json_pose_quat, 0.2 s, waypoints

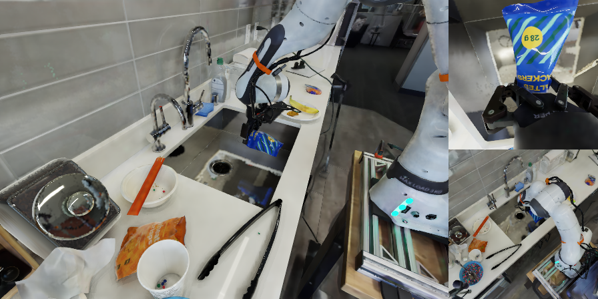R 524 -130 142, 2 2 -100, 10 99 2, 83. Camera 272 637 677, 35 -72 -60, -88 -48 6
{"arm": {"position": [0.524, -0.130, 0.142], "rotation": [0.008, 0.052, 0.999, 0.012], "gripper": 0.083}}

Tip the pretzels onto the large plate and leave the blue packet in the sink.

{"arm": {"position": [0.520, -0.135, 0.099], "rotation": [0.024, 0.039, 0.999, 0.009]}}
